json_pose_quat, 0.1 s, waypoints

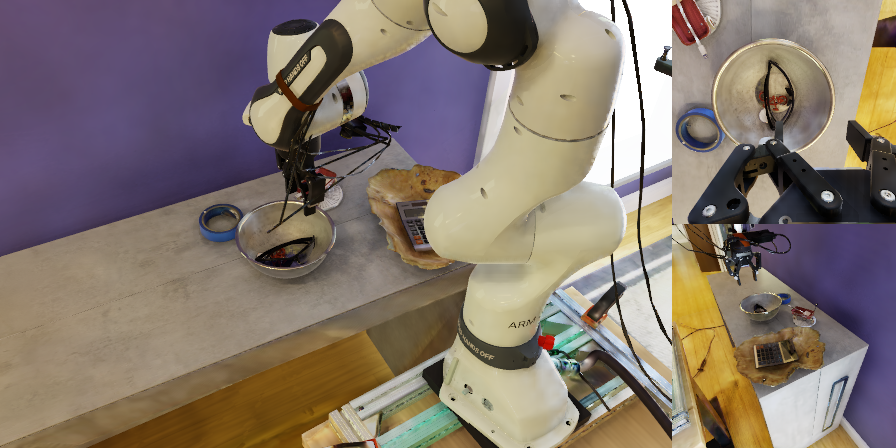R 413 103 191, 0 1 -100, -100 2 0, 64. Camera -431 562 1032, 62 -39 -68, -53 -85 0
{"arm": {"position": [0.413, 0.103, 0.191], "rotation": [0.002, -0.699, 0.716, 0.004], "gripper": 0.064}}

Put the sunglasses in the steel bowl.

{"done": true}
